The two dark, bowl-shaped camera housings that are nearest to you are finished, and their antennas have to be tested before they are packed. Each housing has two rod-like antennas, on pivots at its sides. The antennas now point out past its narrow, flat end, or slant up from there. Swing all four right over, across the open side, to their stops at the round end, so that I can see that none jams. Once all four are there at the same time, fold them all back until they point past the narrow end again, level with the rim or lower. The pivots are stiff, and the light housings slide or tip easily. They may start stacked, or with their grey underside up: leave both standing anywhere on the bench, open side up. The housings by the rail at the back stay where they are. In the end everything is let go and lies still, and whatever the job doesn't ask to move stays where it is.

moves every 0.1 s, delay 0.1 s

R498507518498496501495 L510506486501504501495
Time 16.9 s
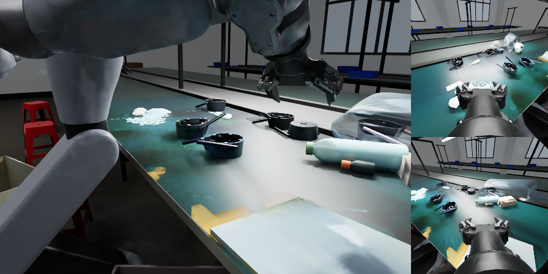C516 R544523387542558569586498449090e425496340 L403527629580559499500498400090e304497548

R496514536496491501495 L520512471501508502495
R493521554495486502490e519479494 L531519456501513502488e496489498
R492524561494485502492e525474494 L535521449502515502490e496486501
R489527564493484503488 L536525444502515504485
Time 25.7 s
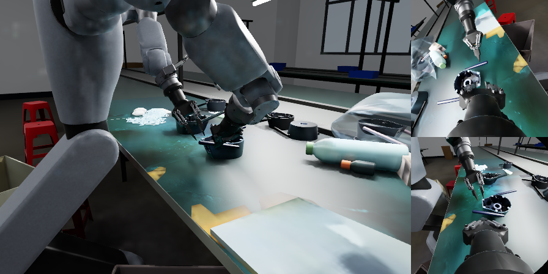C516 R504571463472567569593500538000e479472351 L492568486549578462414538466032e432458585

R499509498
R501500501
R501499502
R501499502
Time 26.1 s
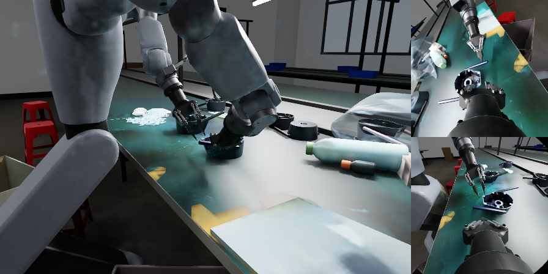C516 R503575462472567569593500537000e481472352 L493569486549578462414538466032e432456585

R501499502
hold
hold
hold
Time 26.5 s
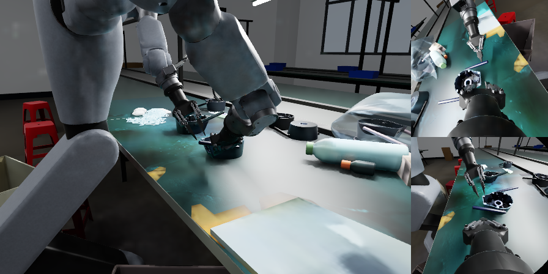C516 R503575463473567569593499537000e482472353 L493569486549578462414538466032e433457584

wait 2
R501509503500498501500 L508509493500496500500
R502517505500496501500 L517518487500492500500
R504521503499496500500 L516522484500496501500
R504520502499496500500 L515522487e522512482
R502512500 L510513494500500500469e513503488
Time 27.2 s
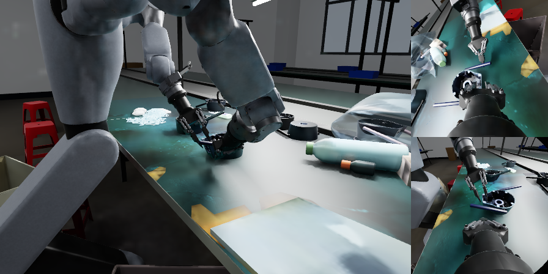C516 R504581465469566568591500542000e488472357 L498575482552578465416538461032e440463579

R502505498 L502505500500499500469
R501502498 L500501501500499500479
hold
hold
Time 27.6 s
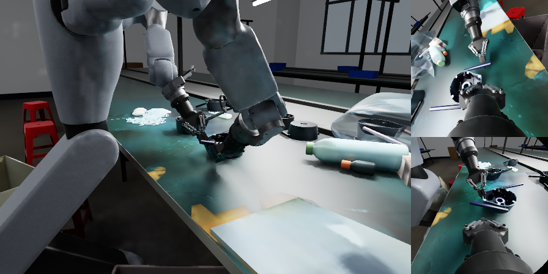C516 R505583466468567567590500544000e491473360 L500577481552578466417538460004e443464577

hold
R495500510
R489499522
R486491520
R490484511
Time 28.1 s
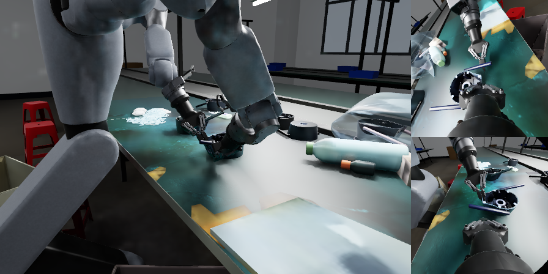C516 R502583470468567567590500543000e492473361 L500577481552578466417538460004e443464577

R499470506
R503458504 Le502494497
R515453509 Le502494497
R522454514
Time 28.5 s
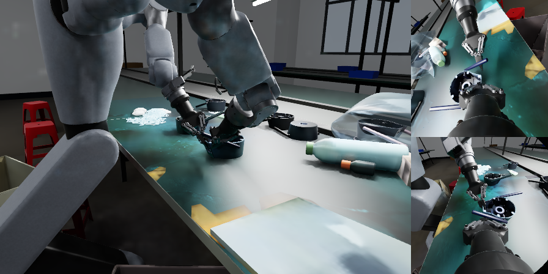C516 R502571472467567566590501543000e489471358 L500577481552578466417538460004e443463576

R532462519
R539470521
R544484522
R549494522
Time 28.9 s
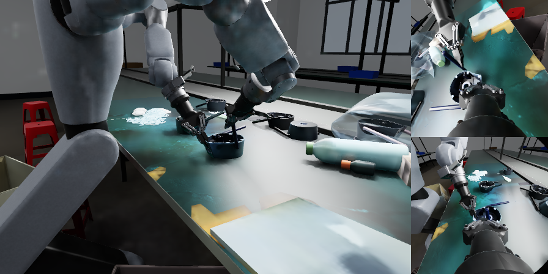C516 R512558478467566567590501544000e492469361 L500577481552578466417538460004e443463576

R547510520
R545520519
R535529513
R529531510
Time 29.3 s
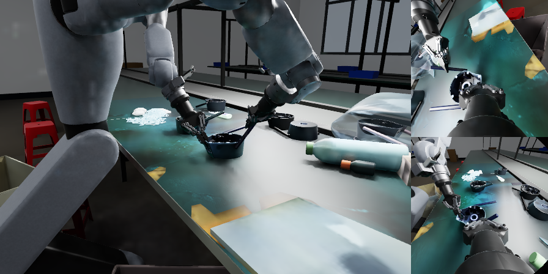C516 R531562488467566567590500544000e505469377 L500577481552578466417538460004e443463576

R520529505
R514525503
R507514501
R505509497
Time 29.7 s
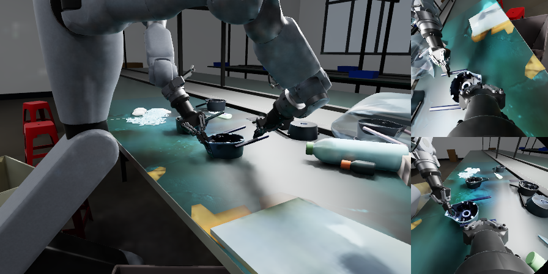C516 R537571491467565568590500544000e510473385 L500577481552578466417538460004e443462576

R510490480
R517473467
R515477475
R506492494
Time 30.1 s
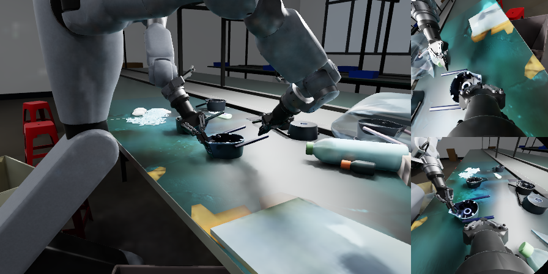C516 R541565484467566567590500543000e508471382 L500577481552578466416538460004e444462576

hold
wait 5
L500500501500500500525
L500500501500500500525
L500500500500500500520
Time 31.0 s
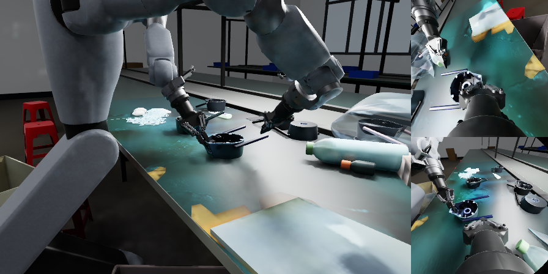C516 R542564483468567567590500543000e508470381 L500577481552578466417538460015e443462576

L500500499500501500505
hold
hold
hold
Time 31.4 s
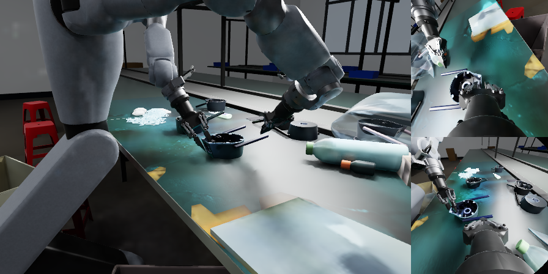C516 R542564483468567567590500543000e508470381 L500577481552579466416538460027e443462576

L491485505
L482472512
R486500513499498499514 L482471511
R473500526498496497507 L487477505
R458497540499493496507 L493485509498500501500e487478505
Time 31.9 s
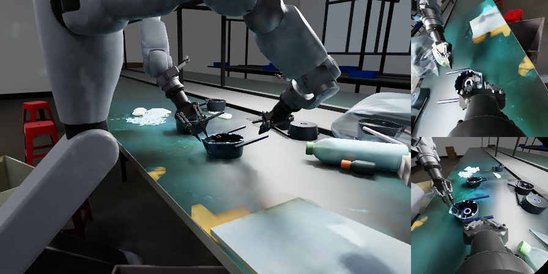C516 R539565486468568566590499544005e508470382 L495569485552578466416538460027e436455581

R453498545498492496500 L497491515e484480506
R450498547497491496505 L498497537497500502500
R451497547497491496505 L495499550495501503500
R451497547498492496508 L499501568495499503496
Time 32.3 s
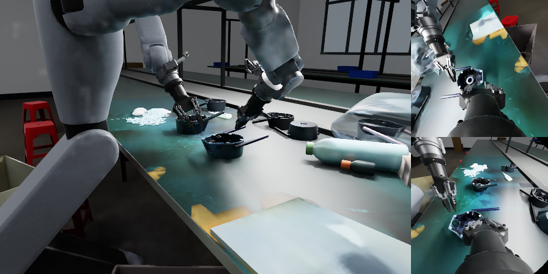C516 R522565504466573559585496553009e512468389 L493565493549578461415534460027e427448586

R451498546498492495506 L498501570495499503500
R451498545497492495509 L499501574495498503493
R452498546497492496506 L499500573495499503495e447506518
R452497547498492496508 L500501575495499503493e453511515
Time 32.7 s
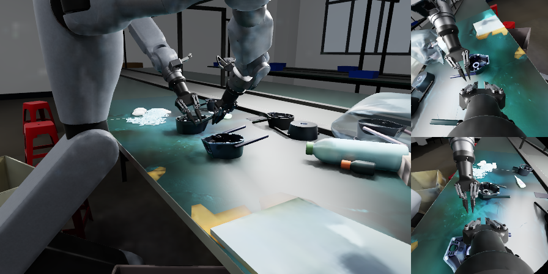C516 R503565523465578552578493562019e517466405 L491565519544576453413526459022e405445595

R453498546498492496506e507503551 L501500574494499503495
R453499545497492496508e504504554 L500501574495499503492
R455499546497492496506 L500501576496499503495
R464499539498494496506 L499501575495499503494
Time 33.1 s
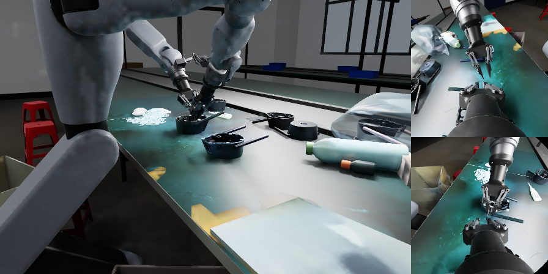C516 R483564541464582544570492571027e519466426 L489565547540574446411517458014e392449599

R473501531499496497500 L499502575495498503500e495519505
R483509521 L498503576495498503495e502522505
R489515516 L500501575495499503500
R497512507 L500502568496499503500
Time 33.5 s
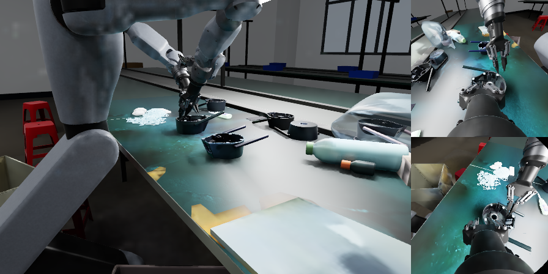C516 R472565552464584541565491575031e518467441 L488565571536571440410510457008e391455600

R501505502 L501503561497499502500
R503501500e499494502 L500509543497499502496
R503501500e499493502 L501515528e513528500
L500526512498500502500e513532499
